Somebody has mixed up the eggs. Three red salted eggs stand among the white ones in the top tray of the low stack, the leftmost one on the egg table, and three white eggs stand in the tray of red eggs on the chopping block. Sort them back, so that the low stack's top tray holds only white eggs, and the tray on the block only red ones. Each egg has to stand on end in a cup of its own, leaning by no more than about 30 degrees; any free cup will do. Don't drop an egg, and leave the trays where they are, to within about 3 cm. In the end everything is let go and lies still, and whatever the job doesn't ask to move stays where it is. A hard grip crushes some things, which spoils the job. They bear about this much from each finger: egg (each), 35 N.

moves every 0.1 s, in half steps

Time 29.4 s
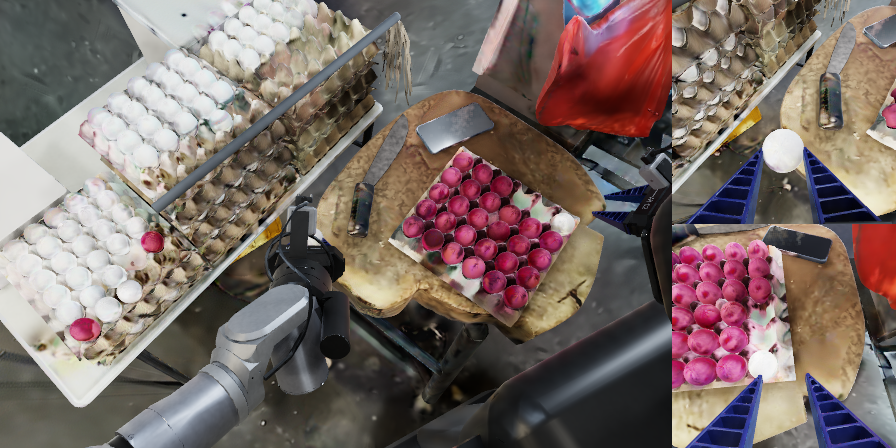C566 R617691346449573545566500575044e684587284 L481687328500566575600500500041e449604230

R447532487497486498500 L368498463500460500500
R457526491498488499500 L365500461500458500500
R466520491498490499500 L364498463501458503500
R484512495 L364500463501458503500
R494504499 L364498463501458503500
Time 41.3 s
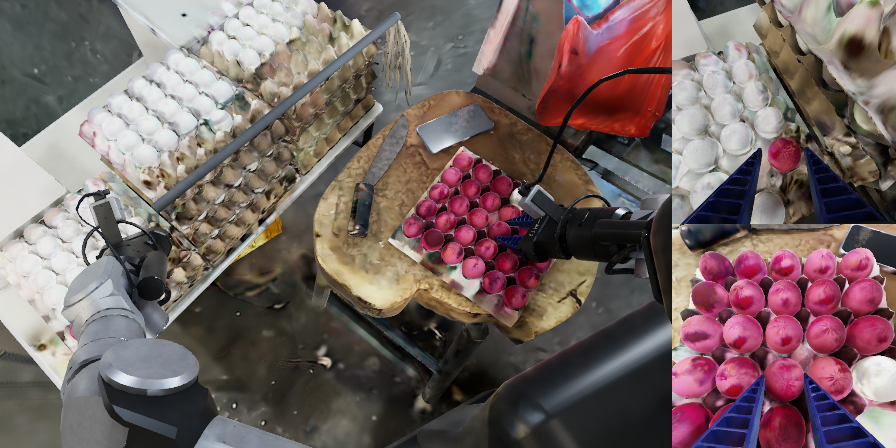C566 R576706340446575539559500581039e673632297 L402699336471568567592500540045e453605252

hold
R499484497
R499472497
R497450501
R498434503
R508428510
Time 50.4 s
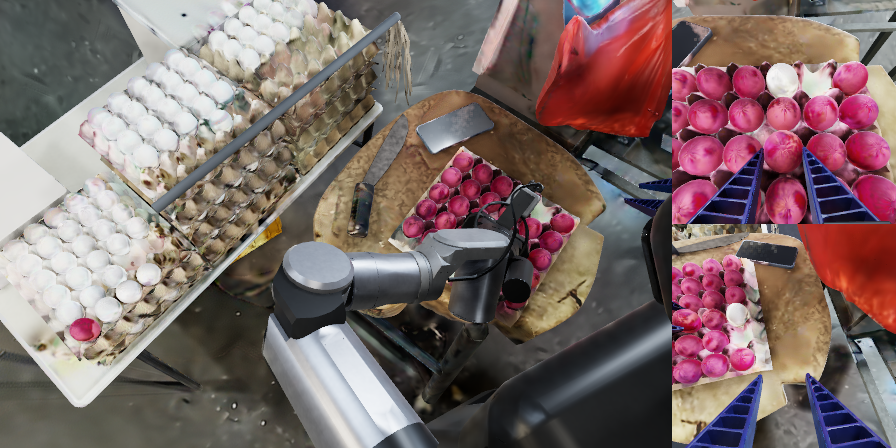C566 R630682349453571553575500566044e682576277 L577703340545568557578501438040e488627284

L499530497
L501516498
L502508497
L501504498500500500514
L501504498500500500505
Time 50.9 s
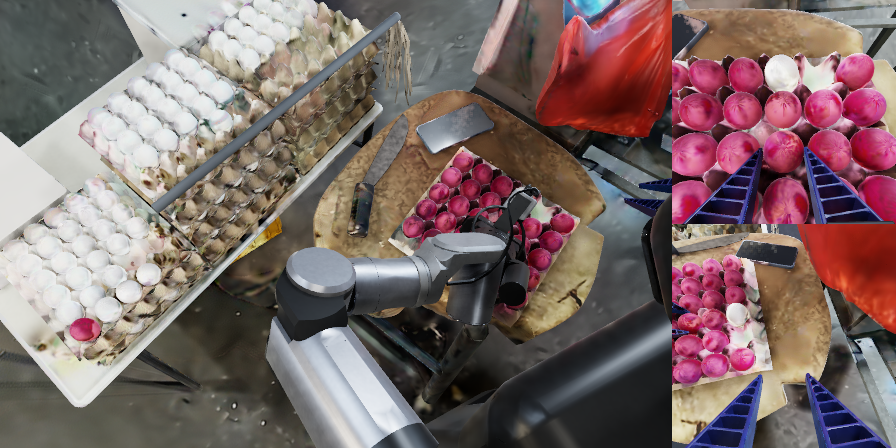C566 R630682349453571553575500566044e682576277 L577706340545568558578500438045e489629283

hold
hold
hold
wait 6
L500484500
L500470500
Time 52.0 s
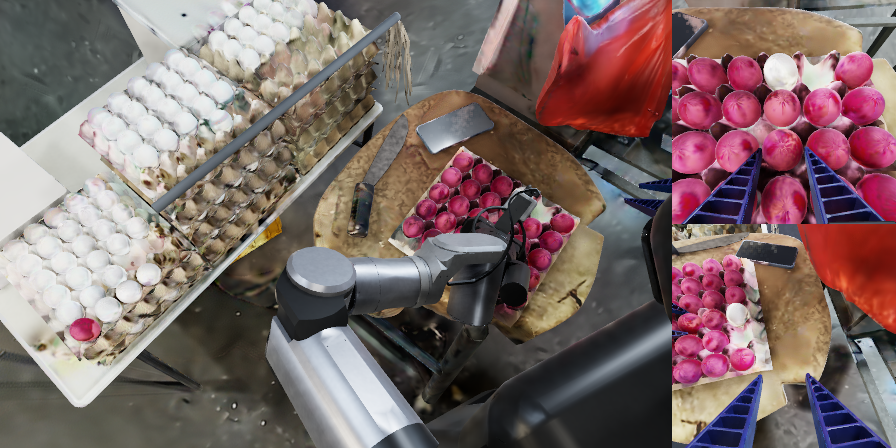C566 R630682349453571553575500566044e682576277 L577705340545568557578500438045e489628283

L503444507
L506430510
L530448539504506498500
L552478566505510496500
L552494577504506498500
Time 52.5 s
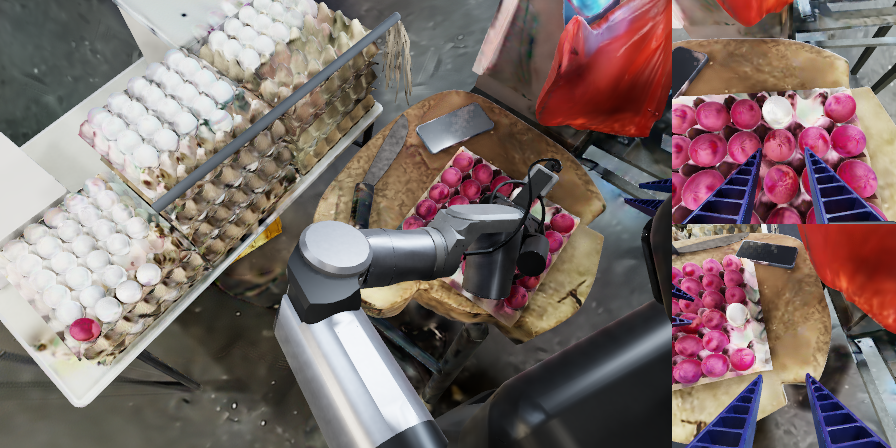C566 R630682349453571553575500566044e682576277 L585696348549567556575499434045e493621289

L546496576504504498500
L533498557504504498500
L519500542
L508500521
L502496508
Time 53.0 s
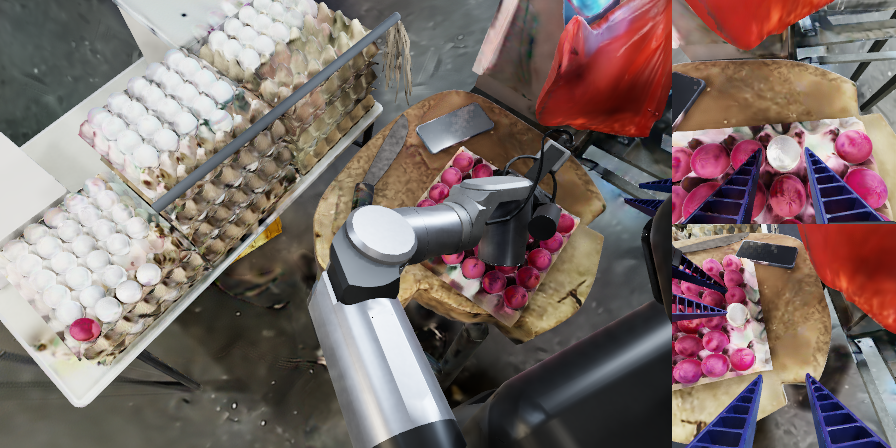C566 R630682349453571553575500566044e682576277 L591696358551566556574500433045e503619292

hold
hold
hold
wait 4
L503512499
L503526499
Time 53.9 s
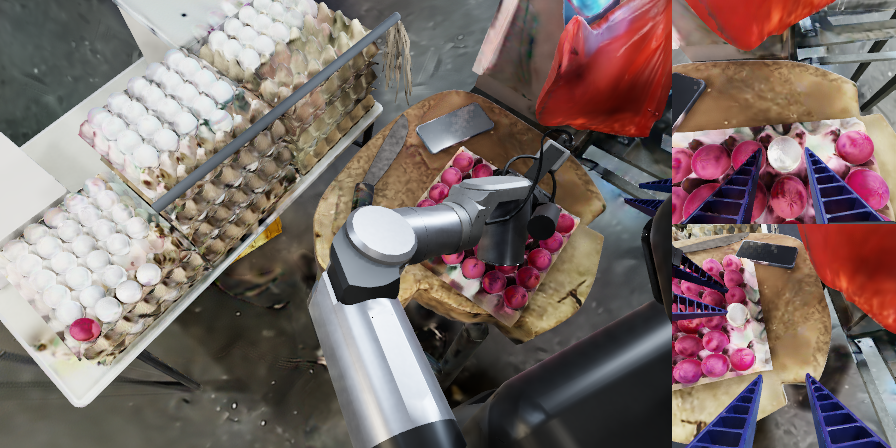C566 R630682349453571553575500566044e682576277 L591697358551565556574500433045e504620292

L501538498
L498542499
L500538500
L500532500
L499518502
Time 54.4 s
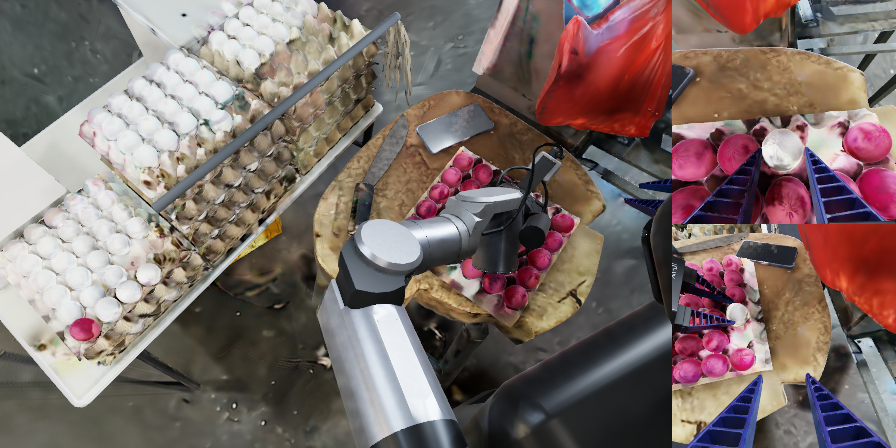C566 R630682349453571553575500566044e682576277 L591705358551565556574499433045e506625291

L497510501
L500504500502502501494
L498504499502502501494
L500498500500500500487
L500492500499500502487
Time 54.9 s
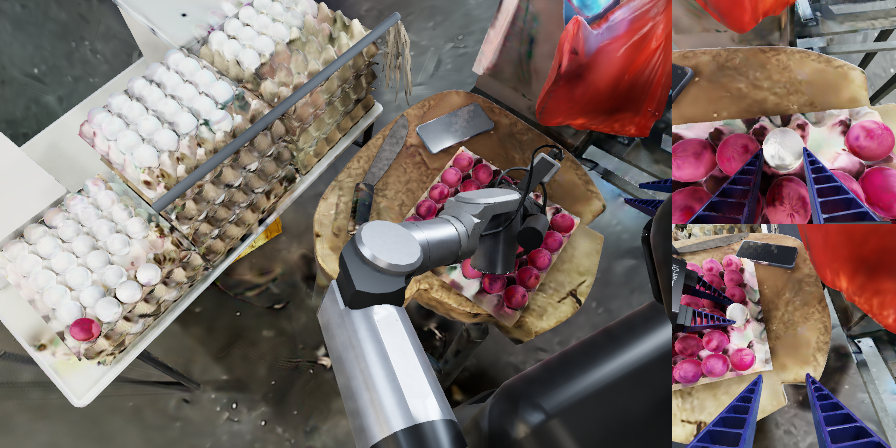C566 R630682349453571553575500566044e682576277 L591705358551565556574500432040e506626290

L500492500499500502487
L499494502500500500494
L499500502500500500494e496508495
L500500500500500500494
L499500502500498500504
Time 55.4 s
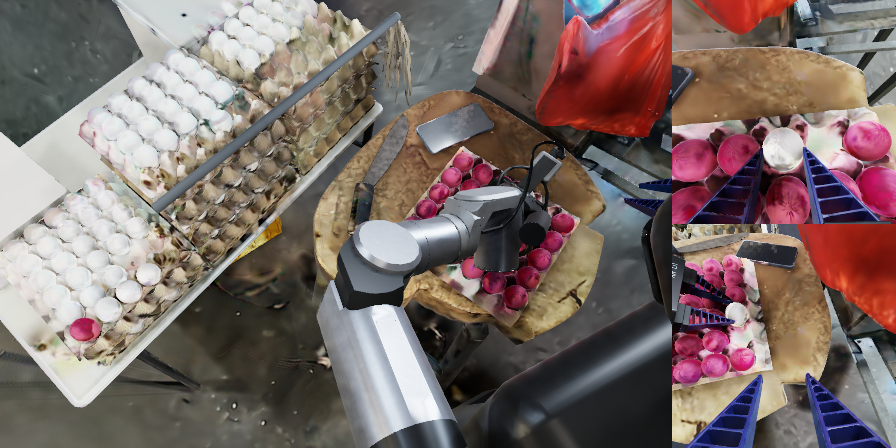C566 R630682349453571553575500566044e682576277 L591704358551566555574500432040e506625291

hold
L500482500
L501468498
L502442501
L502428501
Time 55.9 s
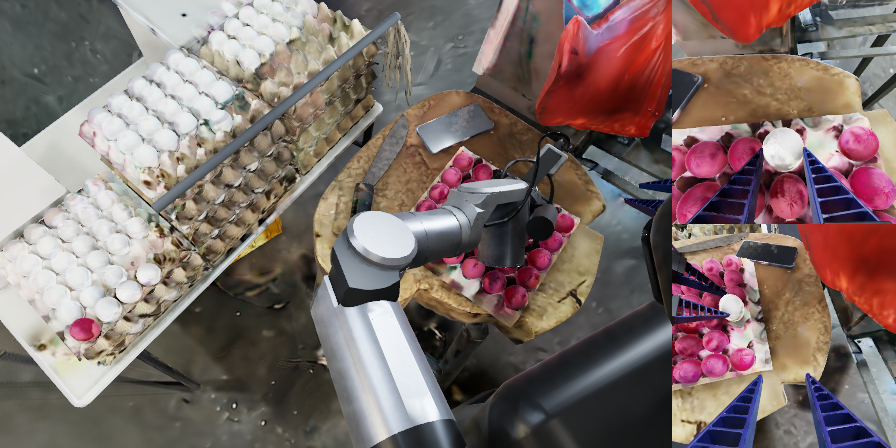C566 R630682349453571553575500566044e682576277 L591697358550566555574500433040e502621291

L481428496
L461438488501498498500
L423466477500494500500
L401486467501492498500
L376504461500490500500
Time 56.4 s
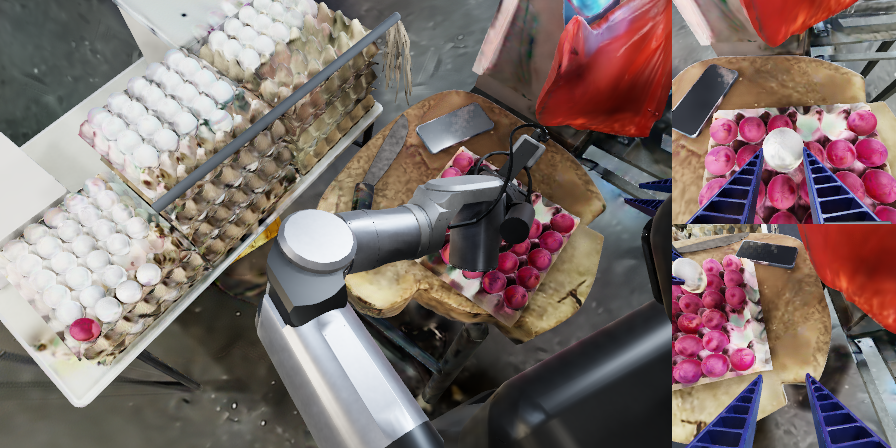C566 R630682349453571553575500566044e682576277 L573686354548565559577501436040e485613286

L372504457498490499500
L368504456498488499500
L371504456498488499500
L371504456500484500500
L369502457500480500500
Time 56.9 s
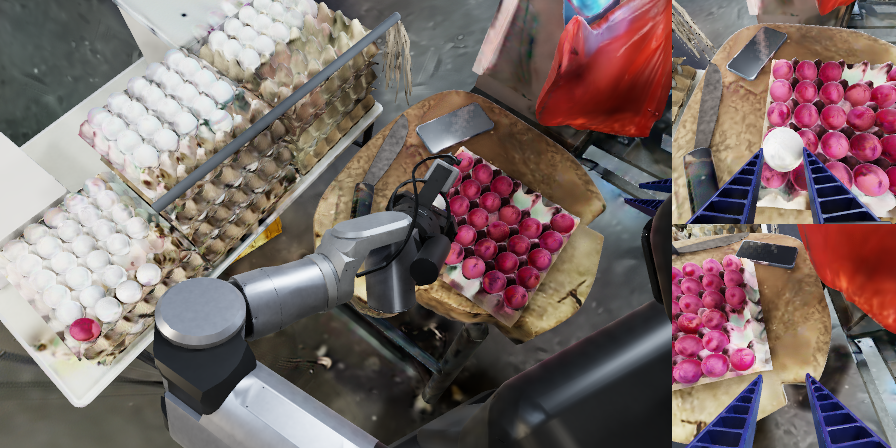C566 R630682349453571553575500566044e682576277 L538687344540565564585500447040e462610266

L371502456498476499500
L368500459500472500500
L368500459500468500500
L368500459500466500500
L366500460500462500500
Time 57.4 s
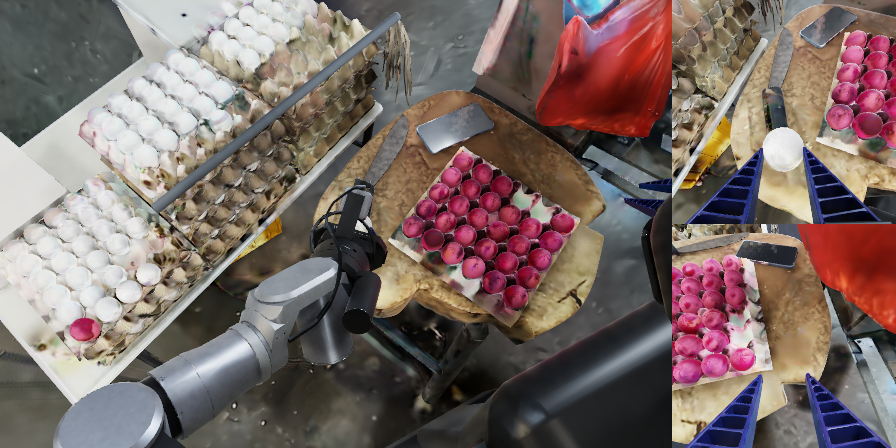C566 R630682349453571553575500566044e682576277 L503687334520565573596500473040e451606242

L366500460500460500500
L363498460499460502500
L363498460499458502500
L363498460501458503500
L363500460501460503500
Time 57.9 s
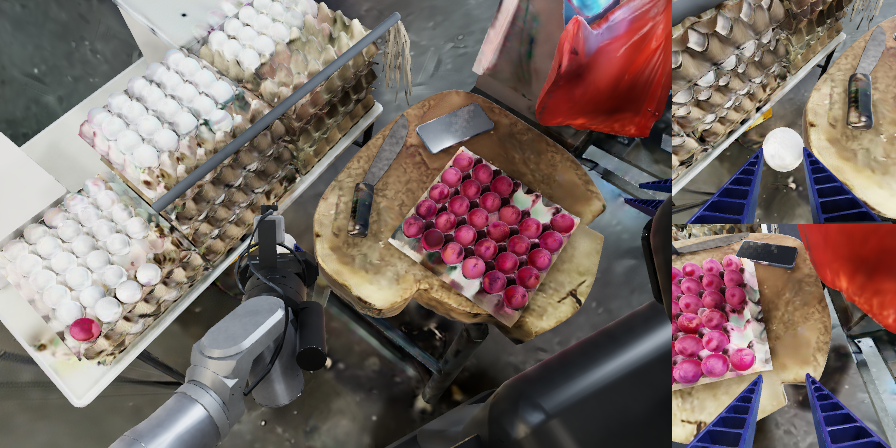C566 R630682349453571553575500566044e682576277 L468687324493565575599499511040e448600225

L357500459499458502500
L357498459499458502500
L357500466499458502500
L356502472499458502500
L353506489501460503500
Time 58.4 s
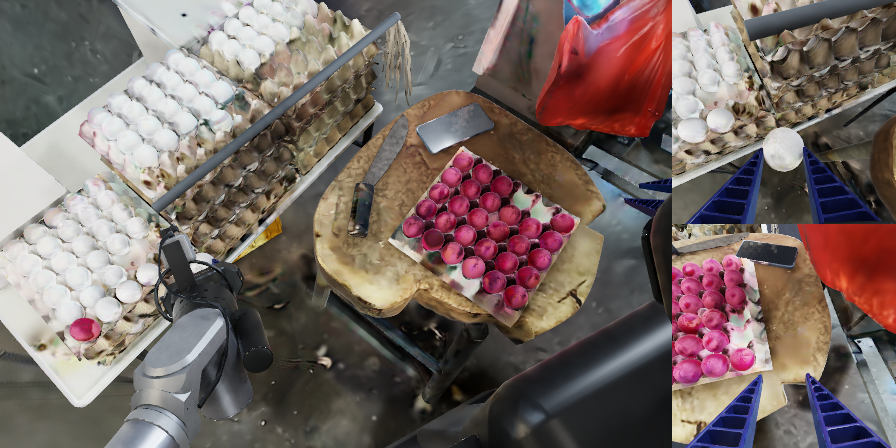C566 R630682349453571553575500566044e682576277 L433687316466566567588499547040e449597221

L352508503500460504500
L364512526501462503500
L368514538501464503500
L392514541499472502500
L411510540499478502500
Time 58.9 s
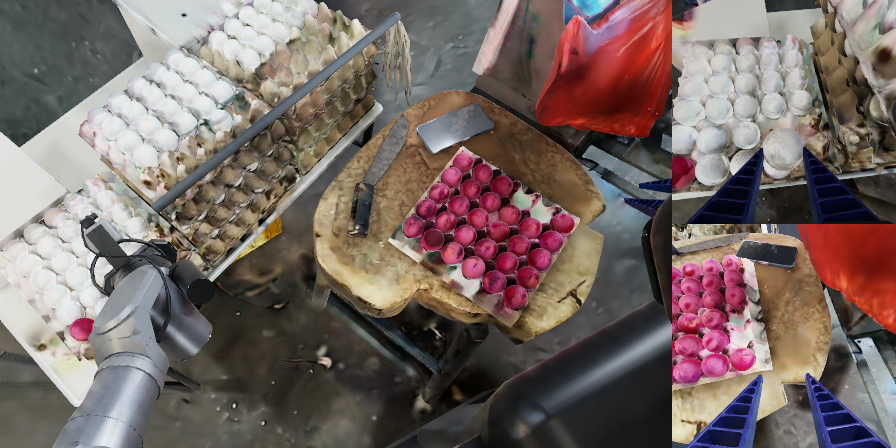C566 R630682349453571553575500566044e682576277 L402691323447566553571499571040e449604233

L438508533501484503500
L454506522501490503500
L477506507
L490502501
hold
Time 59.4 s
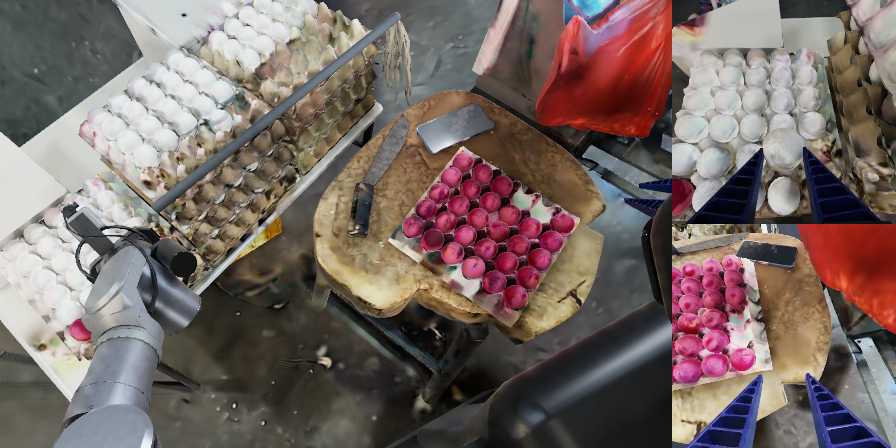C566 R630682349453571553575500566044e682576277 L395692327444565550566500575040e450608240

hold
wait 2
L499514497
L500528496
L501546494
L500556496
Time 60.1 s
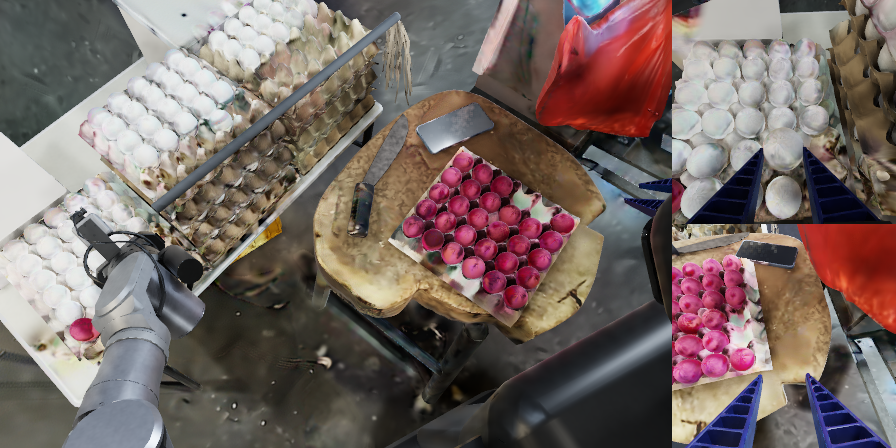C566 R630682349453571553575500566044e682576277 L395699327444565551567500575040e451612241

L500556496
L498548496
L498534496
L498526496
L498514499
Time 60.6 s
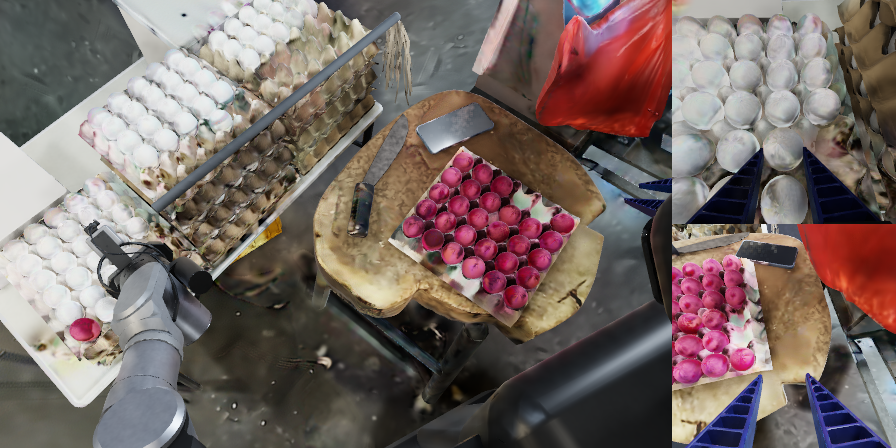C566 R630682349453571553575500566044e682576277 L395708327443565550566500575040e453619244

L501508498
L503504499500500500514
L503504499500500500505
hold
L499502497
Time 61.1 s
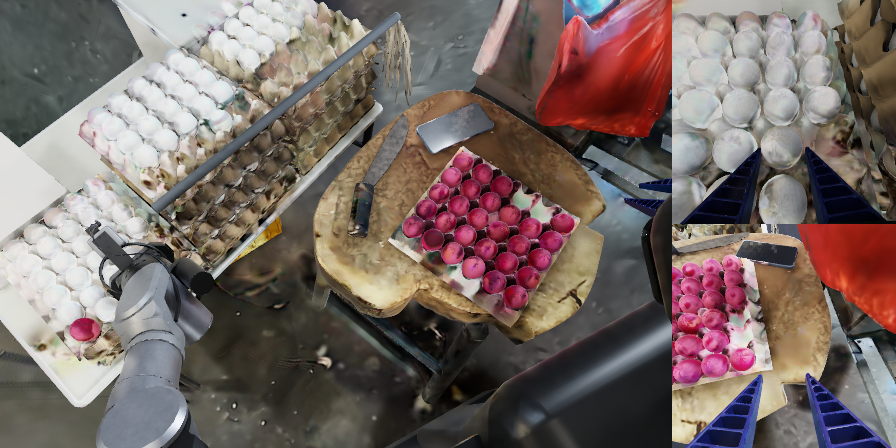C566 R630682349453571553575500566044e682576277 L395709327444565550566500575046e454620244

hold
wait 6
L500486500
L500474500
L499450502
L502438501
